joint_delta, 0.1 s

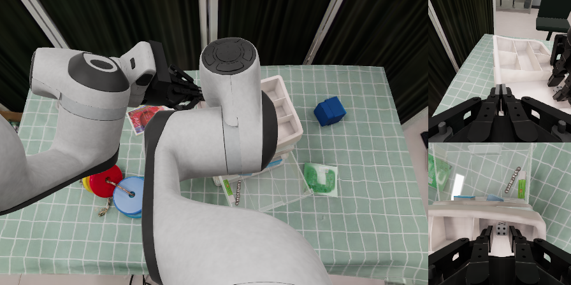R joints -50 -24 75 -139 23 130 119, 428 -59 213, 4 -9 -99, -42 90 -10, 24. L joints -26 -2 13 -138 -84 136 79, 520 23 263, 29 -78 -56, -94 -35 0, 1. Camera 168 -31 847, 38 3 -93, 9 -100 1

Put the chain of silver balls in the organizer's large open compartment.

R517493480504500486498501 L499504499498501504502499
